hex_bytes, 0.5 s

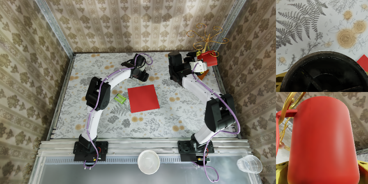R 333 641 561, 89 6 46, 29 69 -66, 75. L 3 860 630, 28 86 43, 84 -1 -54, 61. Camera 933, -2 87 50, 100 2 0

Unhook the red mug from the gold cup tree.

8337DE79D8F74EF7C1416800800800800800800698
